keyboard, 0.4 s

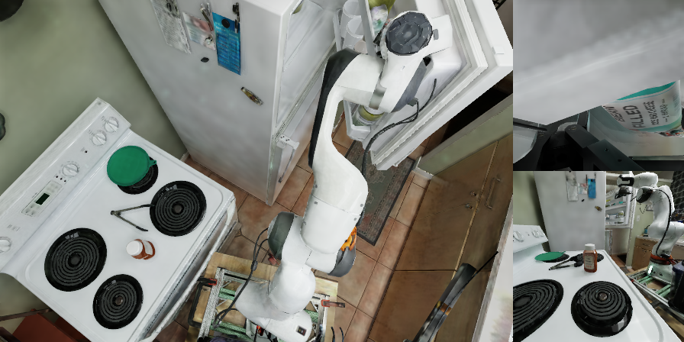R 397 584 566, 42 71 57, -79 -2 61, 80. Camera 1159, 0 94 35, 100 0 0

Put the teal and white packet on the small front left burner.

> a1 r1 x54
